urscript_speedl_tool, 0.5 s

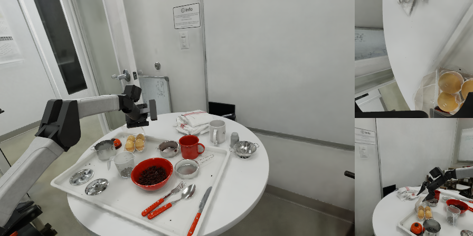R -273 410 875, 2 68 74, 4 74 -68, 55. Camera 560, -5 43 90, 99 12 0

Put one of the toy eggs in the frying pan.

speedl(in_tool([0.000, -0.025, 0.022, 0.01, 0.32, 0.00]), a=5)
rq_move(65)
